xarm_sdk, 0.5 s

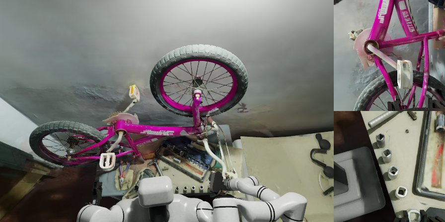R 149 -279 71, 11 33 -94, 95 -31 0, 25. L 159 295 313, 97 2 -26, -26 -1 -97, 50. Camera -19 -33 1398, 45 -1 -89, -5 -100 -1
right.set_servo_cartesian([149.1, -279.4, 70.7, -179.9, -20.6, 72.0])
right.set_gripper_position(346)
left.set_servo_cartesian([159.0, 295.0, 313.0, -104.9, -0.1, -88.7])
left.set_gripper_position(685)

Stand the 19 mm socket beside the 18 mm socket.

right.set_servo_cartesian([150.3, -277.4, 40.9, -180.3, -20.9, 72.2])
right.set_gripper_position(550)
left.set_servo_cartesian([159.0, 294.9, 312.8, -104.9, -0.1, -88.7])
left.set_gripper_position(683)
